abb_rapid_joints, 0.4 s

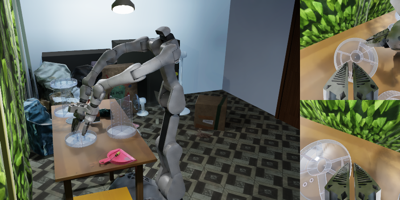R joints 10 -17 -134 -50 124 -25 -6, 545 -140 23, 39 14 -91, 34 -94 0, 17. L joints -5 22 103 -65 -102 43 16, 493 18 75, 31 -23 -92, -55 -83 3, 17. Base. Camera 771 1783 957, -39 -86 -34, -91 41 0
T_ROB_R: MoveAbsJ [10.2,-16.6,-133.6,-49.6,123.7,-24.7,-6.1], vmax, fine, tool0;
T_ROB_R: g_MoveTo 16.6;
T_ROB_L: MoveAbsJ [-5.0,21.7,102.9,-65.4,-101.5,43.1,15.6], vmax, fine, tool0;
T_ROB_L: g_MoveTo 16.5;
Set_base [0.0,0.0,0.0];

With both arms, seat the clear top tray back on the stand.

T_ROB_R: g_MoveTo 17.6;
T_ROB_L: MoveAbsJ [-2.0,26.4,101.7,-63.4,-99.8,34.6,12.4], vmax, fine, tool0;
T_ROB_L: g_MoveTo 17.9;
Set_base [-0.2,0.3,0.0];
